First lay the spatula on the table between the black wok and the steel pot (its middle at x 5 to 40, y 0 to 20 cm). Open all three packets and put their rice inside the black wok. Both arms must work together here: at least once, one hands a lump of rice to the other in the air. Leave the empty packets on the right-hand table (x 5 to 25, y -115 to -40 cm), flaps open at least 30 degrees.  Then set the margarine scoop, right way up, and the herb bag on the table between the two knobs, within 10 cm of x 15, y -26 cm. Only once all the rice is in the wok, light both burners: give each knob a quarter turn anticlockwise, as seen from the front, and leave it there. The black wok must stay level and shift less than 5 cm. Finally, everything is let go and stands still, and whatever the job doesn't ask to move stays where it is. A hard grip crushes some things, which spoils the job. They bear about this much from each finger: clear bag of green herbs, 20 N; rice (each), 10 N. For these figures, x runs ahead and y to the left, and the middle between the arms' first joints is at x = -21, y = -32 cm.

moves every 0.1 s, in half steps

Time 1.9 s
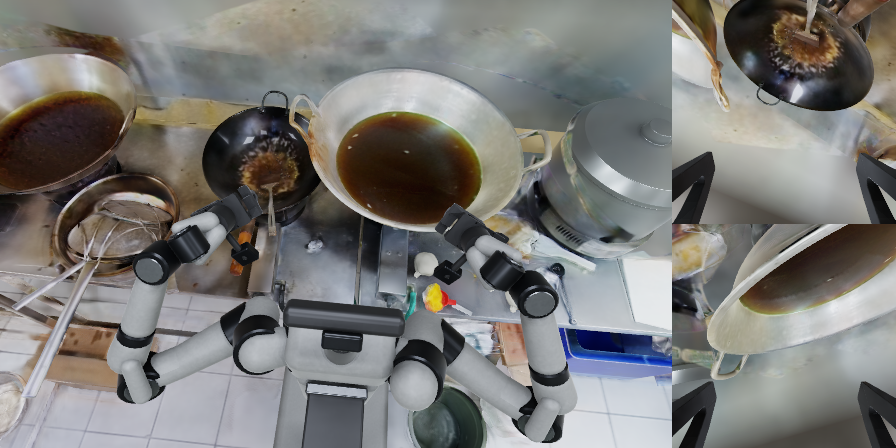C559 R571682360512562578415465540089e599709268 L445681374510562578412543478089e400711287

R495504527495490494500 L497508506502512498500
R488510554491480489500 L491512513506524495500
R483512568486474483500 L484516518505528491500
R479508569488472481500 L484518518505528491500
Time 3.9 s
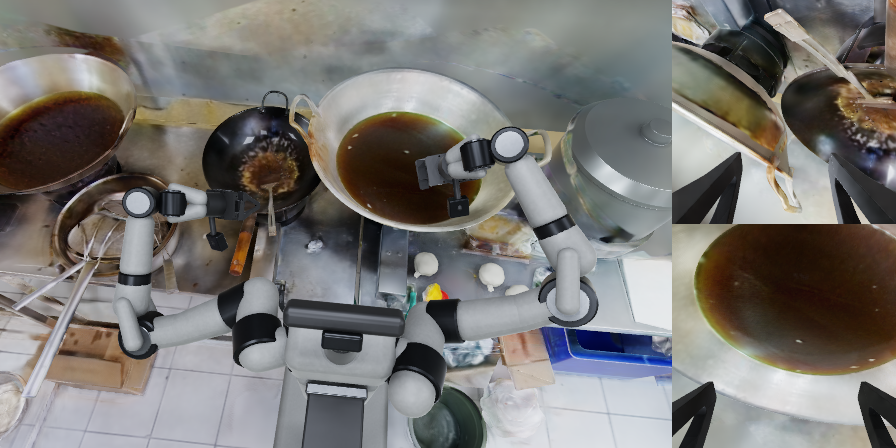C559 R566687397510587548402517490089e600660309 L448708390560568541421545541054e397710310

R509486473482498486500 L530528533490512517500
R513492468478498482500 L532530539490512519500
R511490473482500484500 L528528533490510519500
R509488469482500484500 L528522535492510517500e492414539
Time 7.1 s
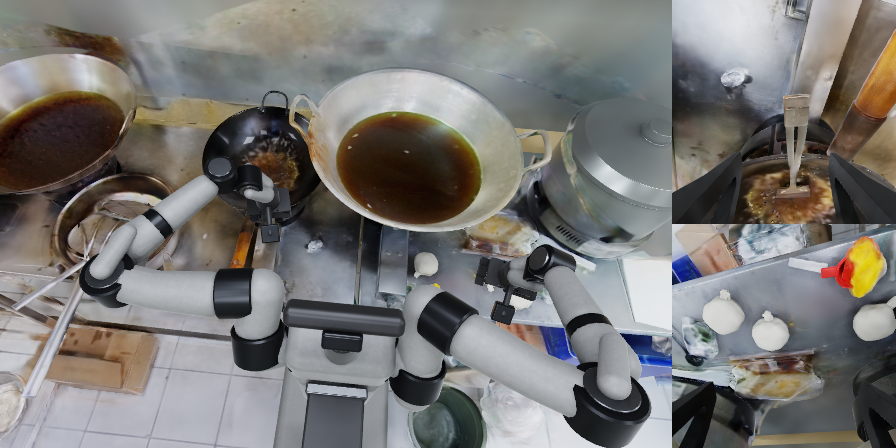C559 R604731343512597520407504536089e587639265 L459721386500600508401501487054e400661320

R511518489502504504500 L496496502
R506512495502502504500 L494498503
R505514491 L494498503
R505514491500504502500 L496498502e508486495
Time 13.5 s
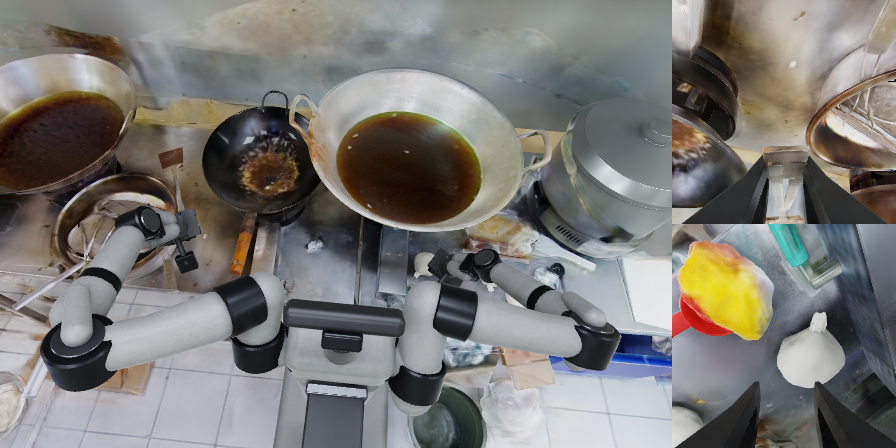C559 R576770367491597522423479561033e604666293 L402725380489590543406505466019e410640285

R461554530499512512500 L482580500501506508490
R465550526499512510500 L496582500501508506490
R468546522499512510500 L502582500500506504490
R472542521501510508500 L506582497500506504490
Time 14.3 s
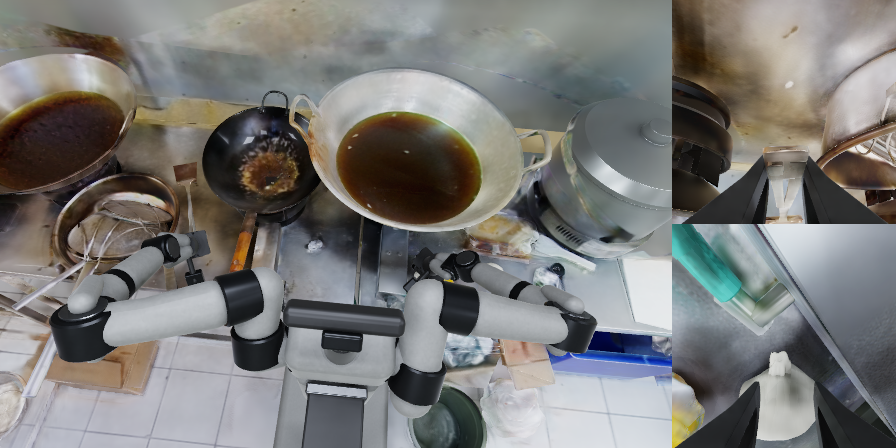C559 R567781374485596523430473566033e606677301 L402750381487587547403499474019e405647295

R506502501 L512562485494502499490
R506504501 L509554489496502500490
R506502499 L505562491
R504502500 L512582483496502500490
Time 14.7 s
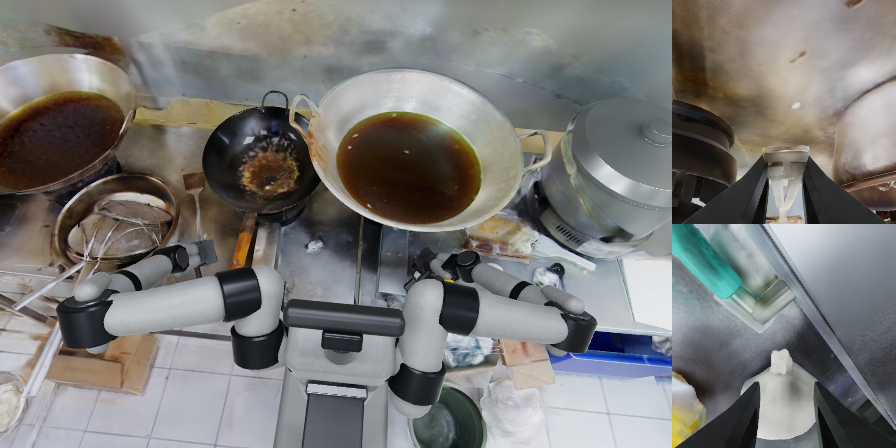C559 R568781374485596523431473567033e606677301 L404761380488588547403499476019e402652300

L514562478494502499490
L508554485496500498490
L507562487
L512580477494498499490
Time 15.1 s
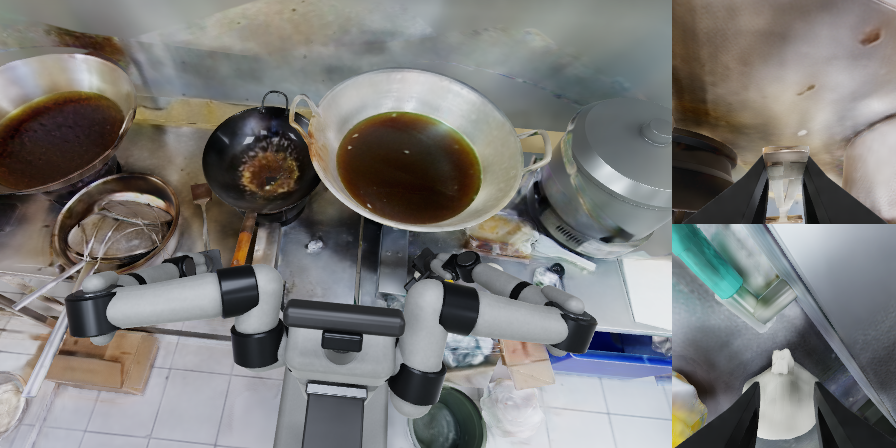C559 R568781374485596523431473567033e606677301 L406772378489588546403500477019e400657305

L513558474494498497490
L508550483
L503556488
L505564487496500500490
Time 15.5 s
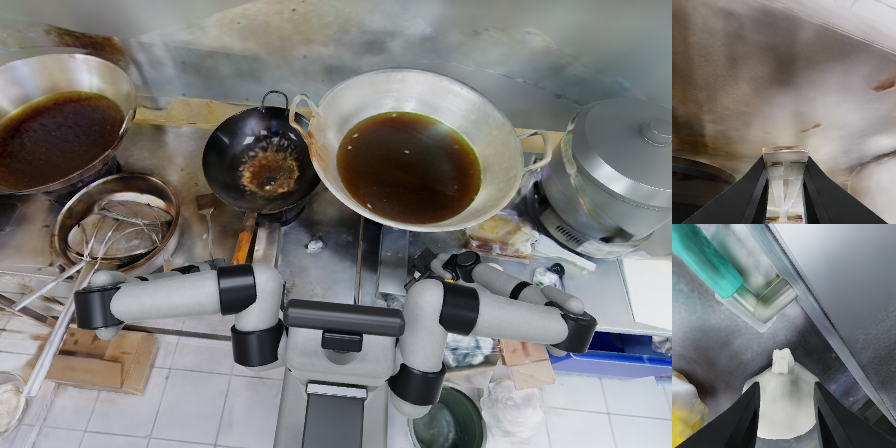C559 R568781374485596523431473567033e606677301 L407782376490589545403501476019e399664309

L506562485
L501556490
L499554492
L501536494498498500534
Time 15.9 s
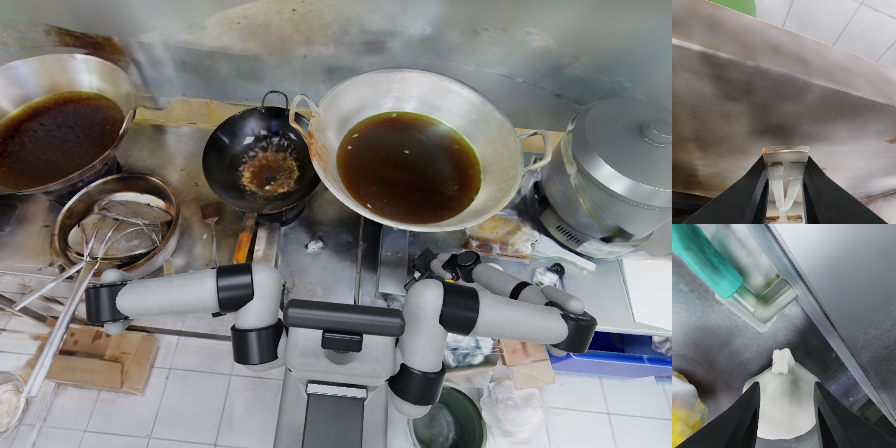C559 R568781374485596523431473567033e606677301 L408792375490590543403501477022e398671313

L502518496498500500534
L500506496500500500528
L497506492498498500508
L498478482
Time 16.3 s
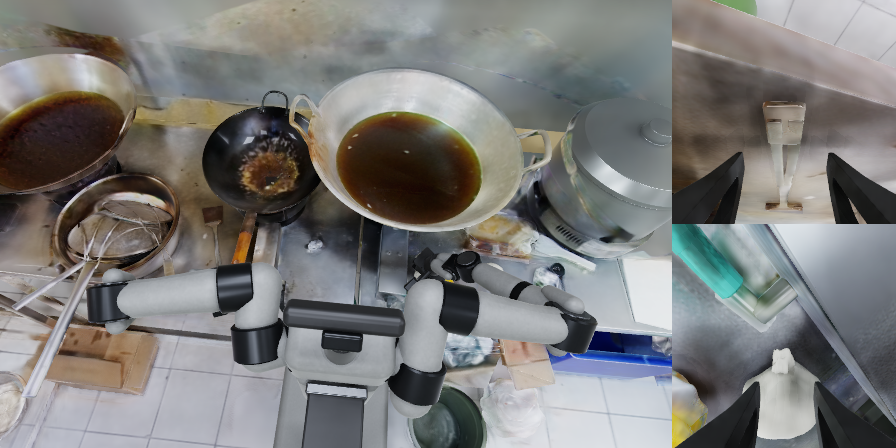C559 R568781374485596523431473567033e606677301 L408792375490589544403501476052e398671313

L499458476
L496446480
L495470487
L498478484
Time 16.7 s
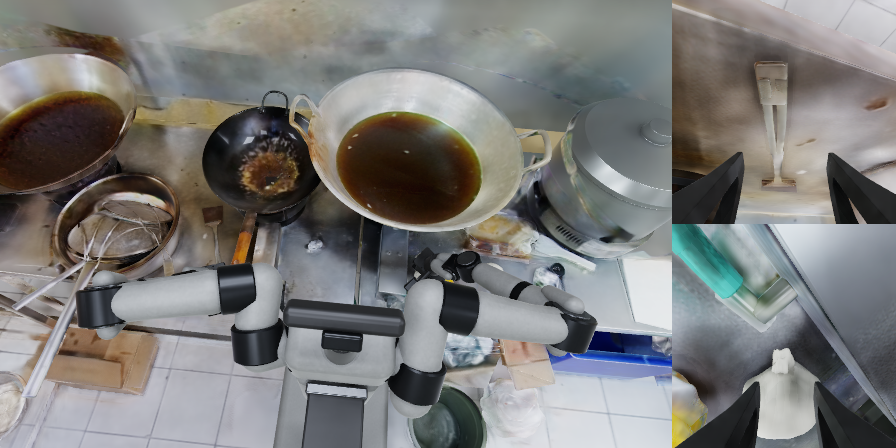C559 R568781374485596523431473567033e606677301 L407783374489589545403500476052e399664309

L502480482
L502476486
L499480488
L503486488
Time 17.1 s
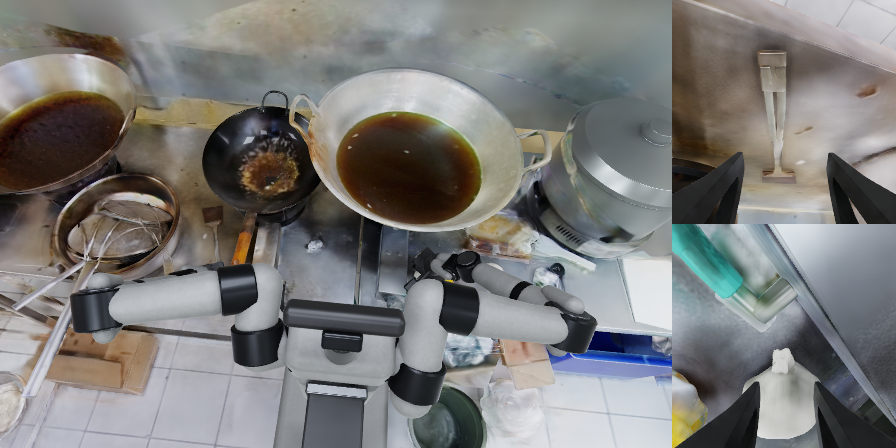C559 R568781374485596523431473567033e606677301 L406779373489589545403500476052e400660307

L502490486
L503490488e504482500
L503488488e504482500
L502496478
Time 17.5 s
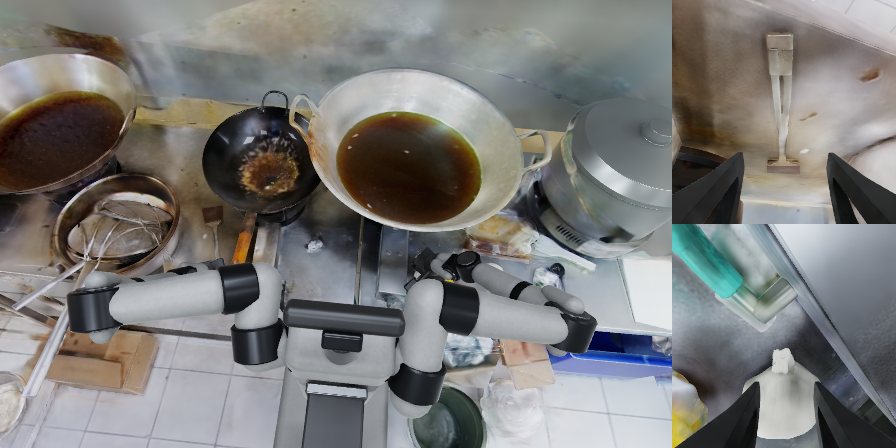C559 R568781374485596523431473567033e606677301 L407775373489589545403500477052e400657306

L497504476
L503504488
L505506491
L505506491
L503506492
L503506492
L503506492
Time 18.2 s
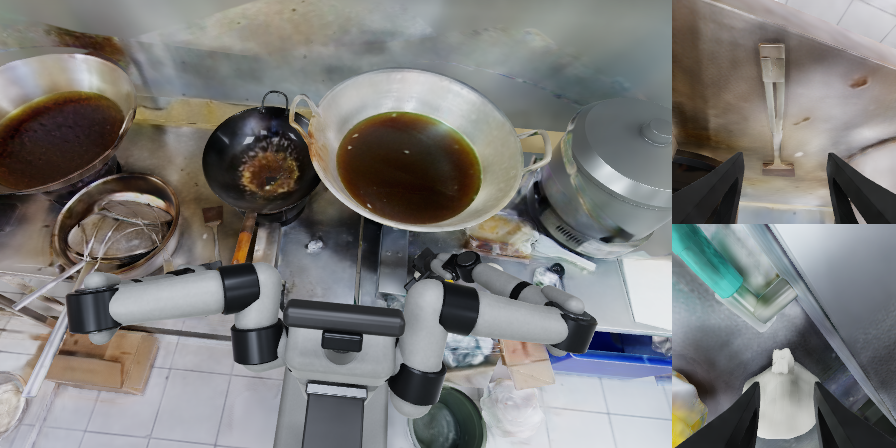C559 R568781374485596523431473567033e606677301 L406775371489589544403500476052e401656305

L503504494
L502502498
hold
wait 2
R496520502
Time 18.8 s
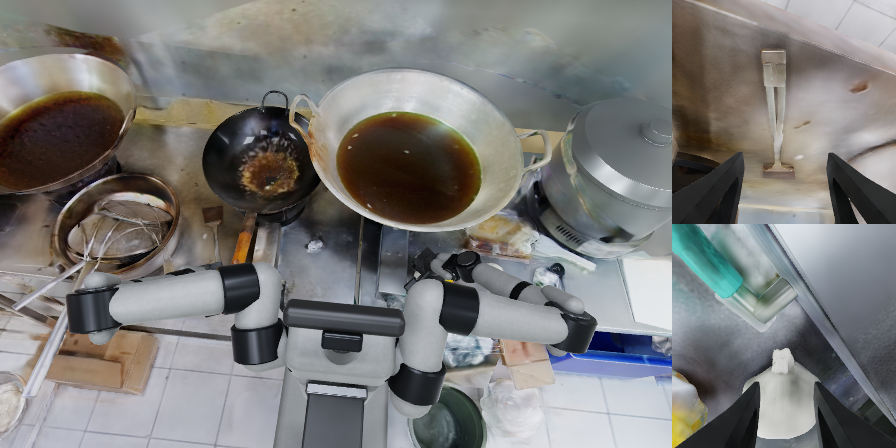C559 R568782374485596524431473567033e606678301 L407775370490589544403501476052e401656305

R494542505
R488550505
R487544505
R491522507500498500495
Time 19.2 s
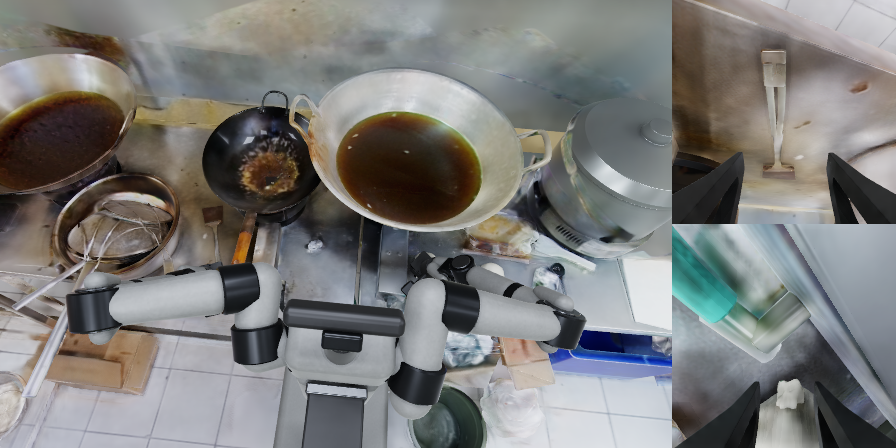C559 R567790375484596523432473568032e605684304 L407775370490589544403501476052e401656305

R494508505500498498495
R498500502502498498492
R500500502502498498492
R500500500500498498492
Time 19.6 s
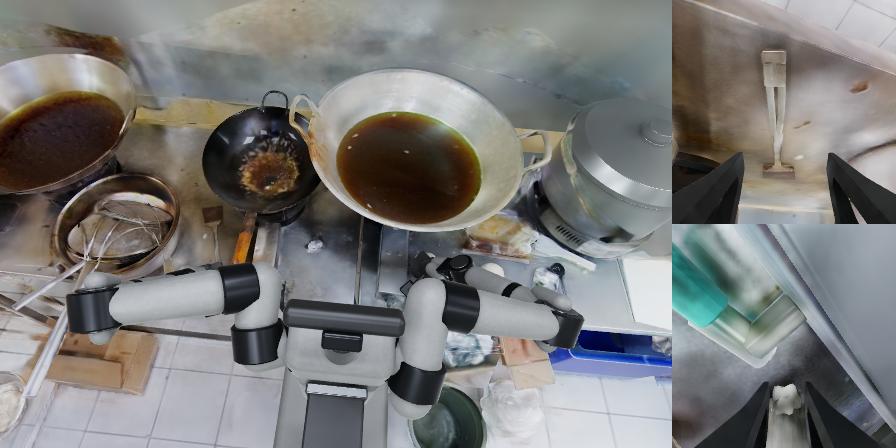C559 R567791376485596523432473568021e605685304 L407775370490589544403501476052e401656305

R500500498500498500492
R498500500500498500492
R500500500500500500492
R500500500500500500495
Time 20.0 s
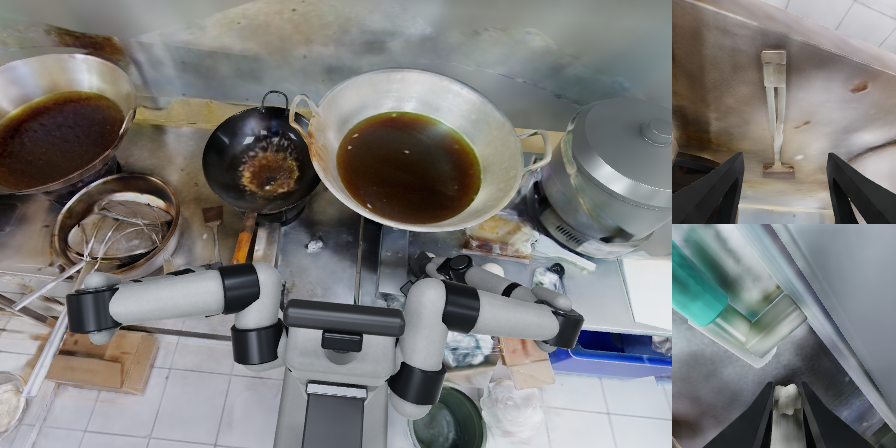C559 R567791376485596524432473568017e605685304 L407775370490589544403501476052e401656305

R500500500500500500495
R502490498491498507506
R506482495483498514500
R510476495476500521500
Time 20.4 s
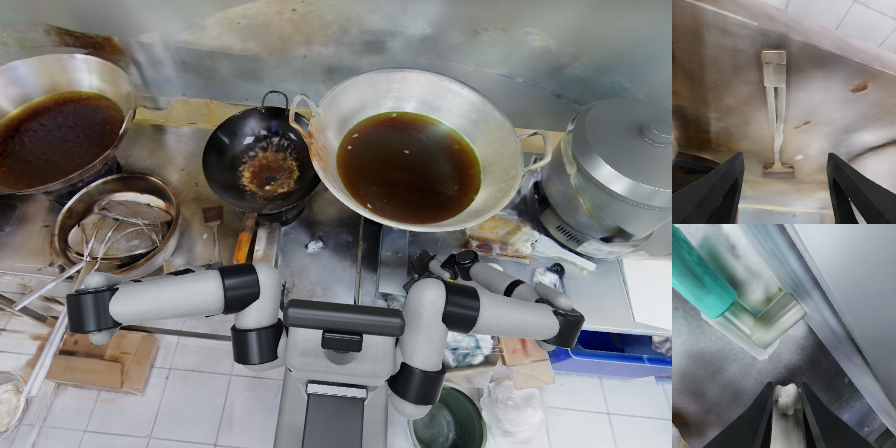C559 R567789375478596515432473569017e605684305 L407775370490589544403501476052e401656305

R514472497474500521500
R516472498474500521500
R514472500474500523500
R512472503474500523500
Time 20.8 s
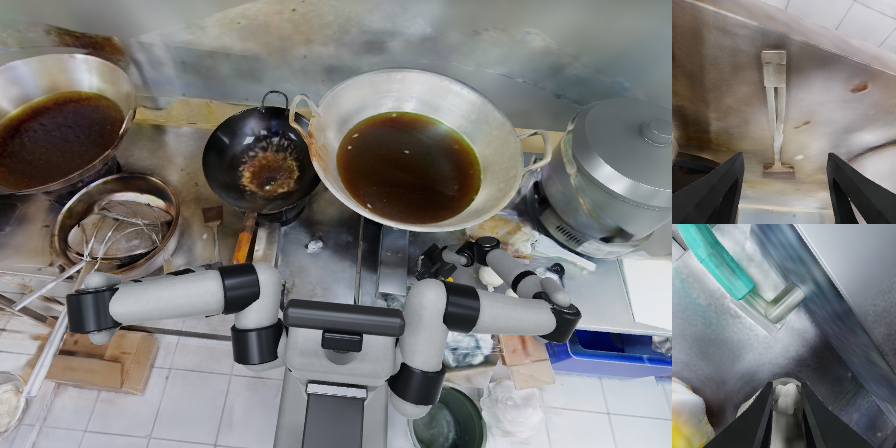C559 R570783374462593497436477573017e605686309 L407775370490589544403501476052e401656305

R513472505474500523500
R513472507474500523500e493536525
R511476509478500520500e491538525
R502488504486500516500
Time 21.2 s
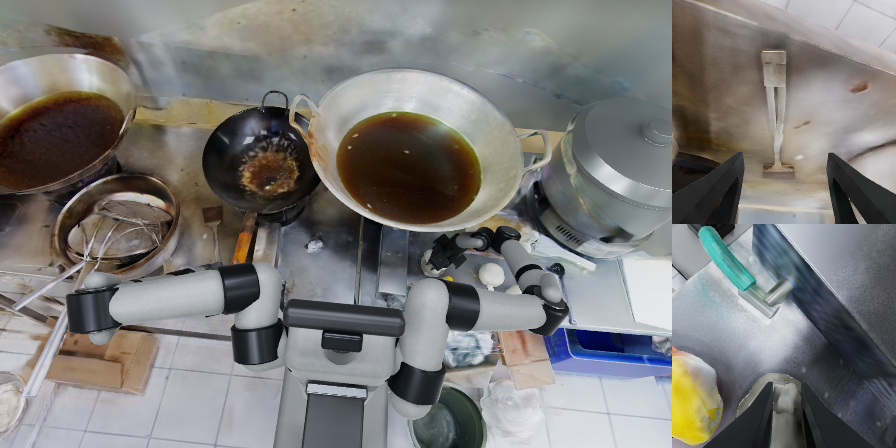C559 R574777376451585484439480577017e603691314 L407775370490589544403501476052e401656305

R500496496485498514500
R500490498485498514500
R505486506489500511500
R501490506495500507500
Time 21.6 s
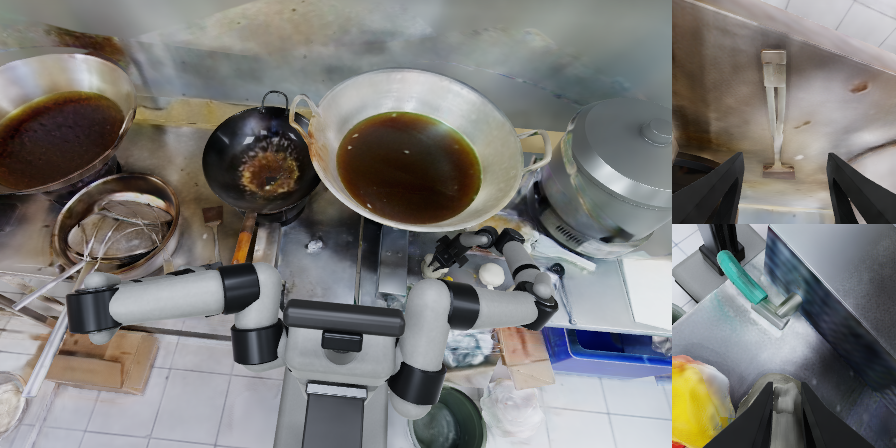C559 R575776374445579474440483578017e601694317 L407775370490589544403501476052e401656305

R497496506498500504519
R494496505500500502519
R496496504512500495512
R498500502521500486500
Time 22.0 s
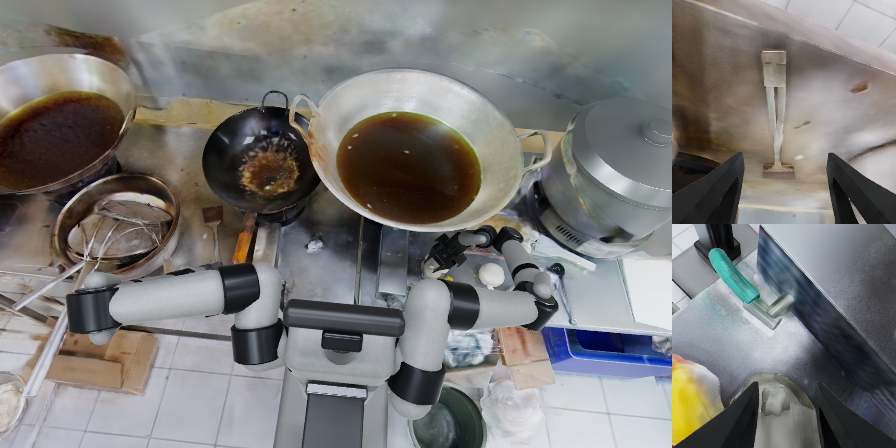C559 R574776376445580477439481577035e601694317 L407775370490589544403501476052e401656305

R506502501526498479500
R510502497528498477500
R508500499530498477500
R508500499527498475500
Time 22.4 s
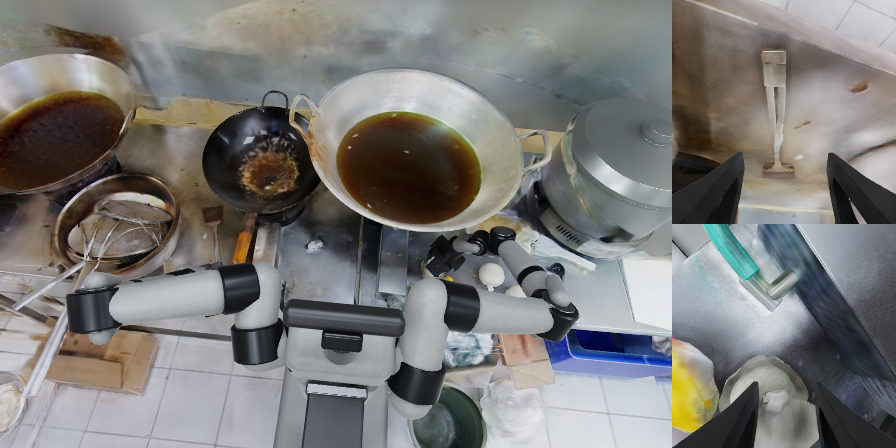C559 R574777376461592495433475570035e605685309 L407775370490589544403501476052e401656305

R510500499527500475500
R506498499530498477500
R508498499530498477500
R506500499530498477500
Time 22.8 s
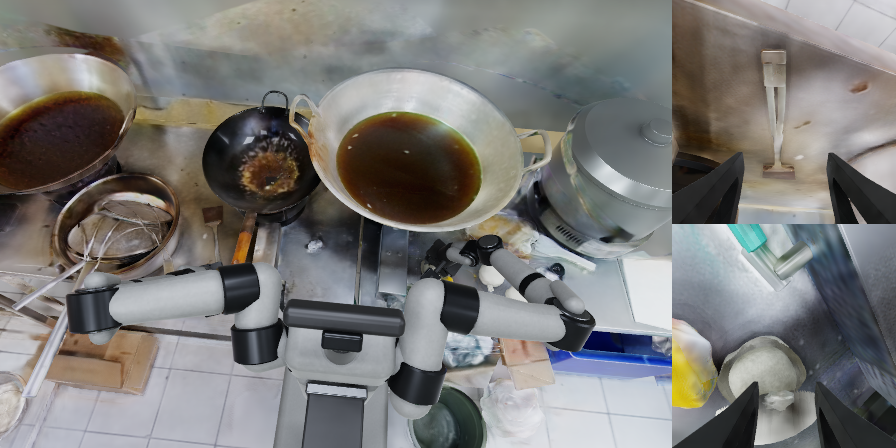C559 R575777377477596515427473563035e606678302 L407775370490589544403501476052e401656305

R506500501530498477500
R504500500530498477500
R504500498530498477500
R502502496528498479500
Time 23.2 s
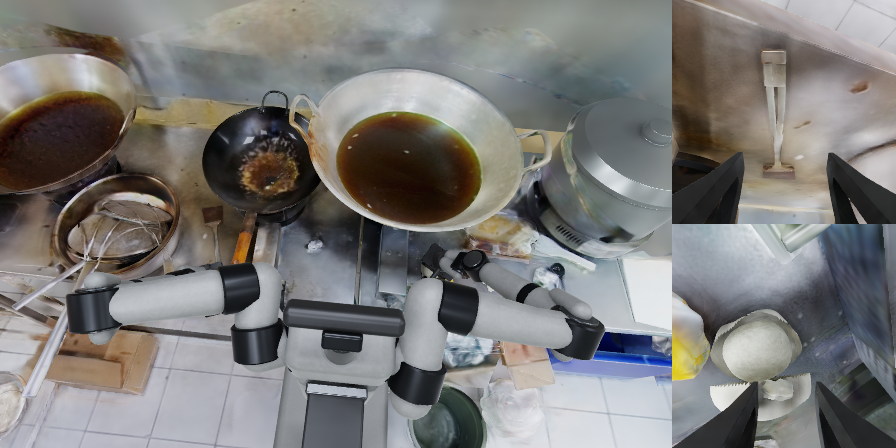C559 R576777378494593536421473555035e606675297 L407775370490589544403501476052e401656305

R501504494528498479500
R502504496528498479500
R497504494524498481500
R499504494522498482500
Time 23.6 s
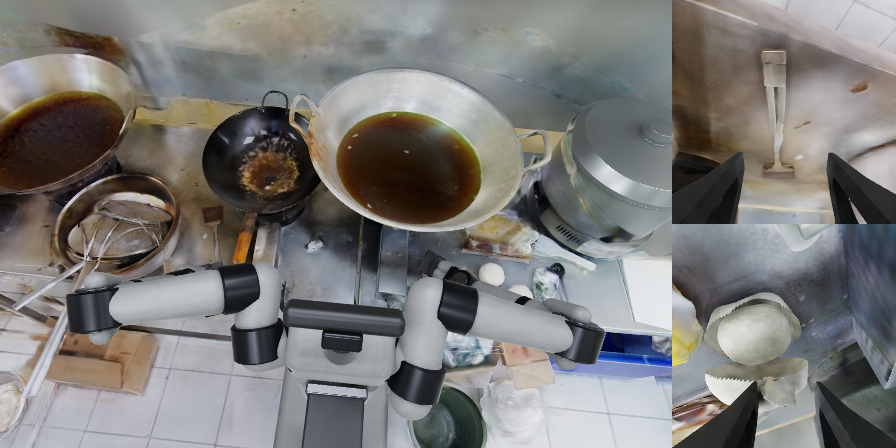C559 R576777379505585553416475549035e606675295 L407775370490589544403501476052e401656305

R499504492513500491500
R499506492
R502502496
R502502496
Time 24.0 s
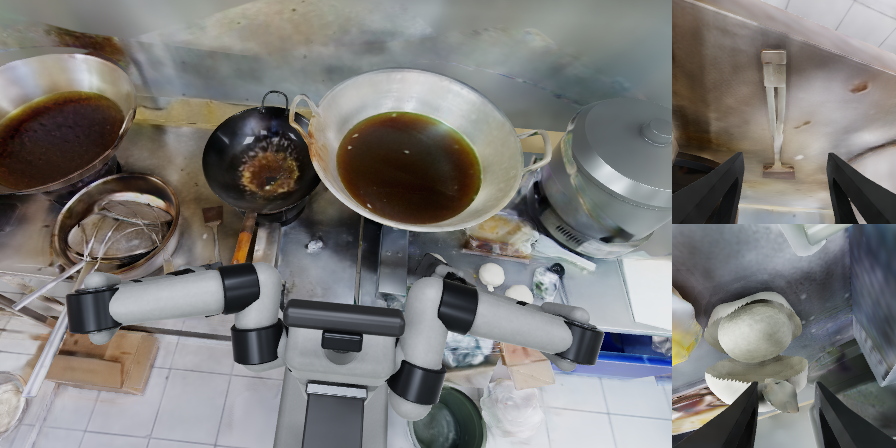C559 R576777378509581558415476546035e606676295 L407775370490589544403501476052e401656305

R502502496
R502502496
R502502496
R500502496
hold
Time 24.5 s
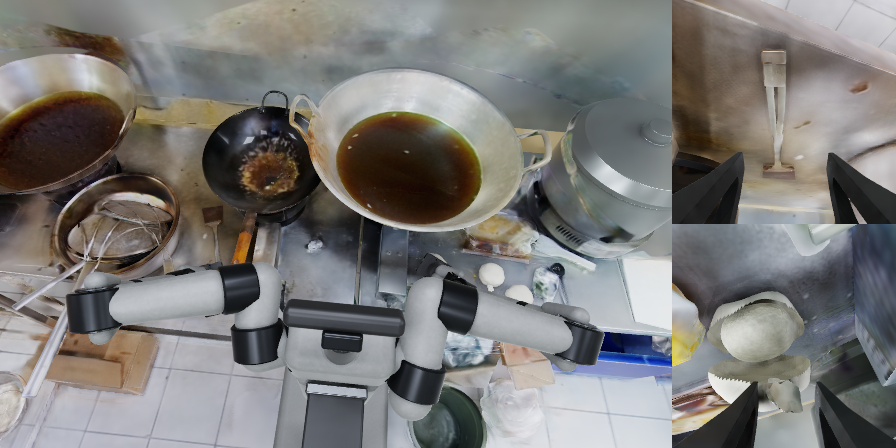C559 R576777378509581558415476547035e606676295 L407775370490589544403501476052e401656305

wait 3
R500500500498500500495
R500500500498500500495
R500500502500500500492
R500500502500498498492
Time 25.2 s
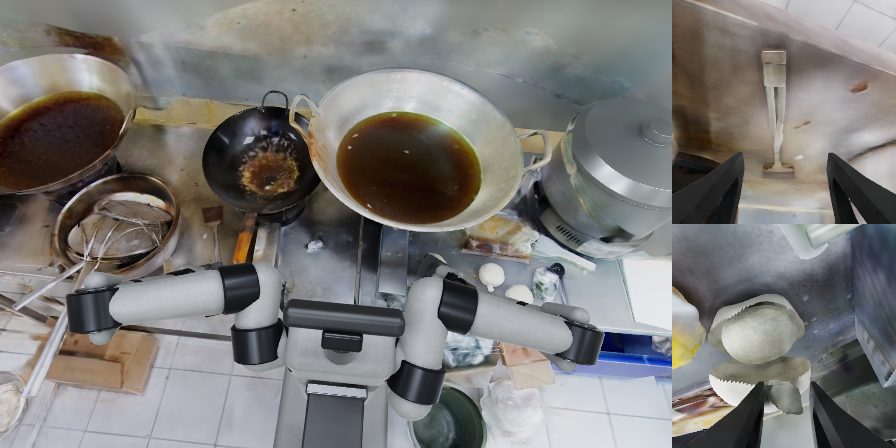C559 R576777378509581557415476547026e606676295 L407775370490589544403501476052e401656305

R500498502500498498492
R500500500500500500492
R500500500500500500492
R500498502502500500492
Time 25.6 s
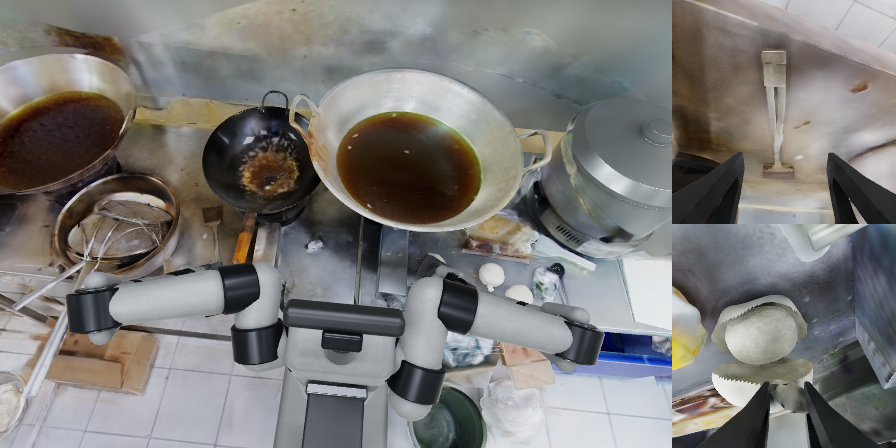C559 R576777377509582557415476547021e606676295 L407775370490589544403501476052e401656305

R500498502502500500495
R500500502500500500506
R502494504494500505500 L499472508500504496500
R505488506487500511500 L496442519501508492500
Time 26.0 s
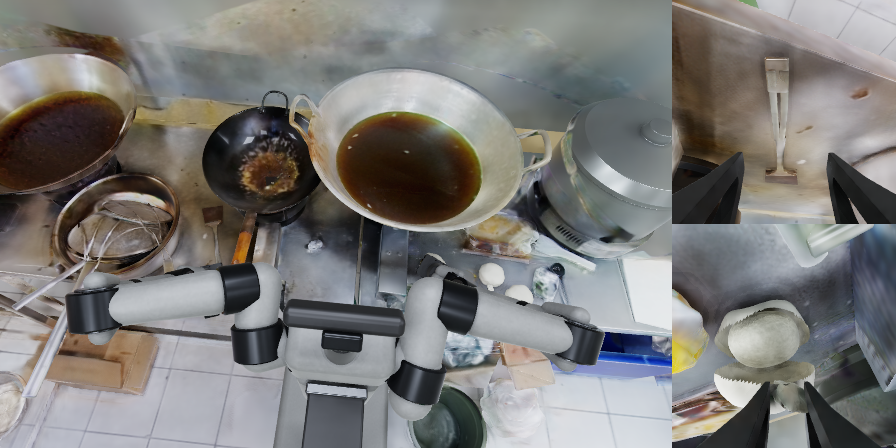C559 R575778377507584554416476548020e606676295 L407774370493590542403503477052e401655304

R507488505487498511500 L489434527505508493500
R511484511489498509500 L495432531505508493500
R511484511485500512500 L504432522499508490500
R512480515485500514500 L503422530501510488500
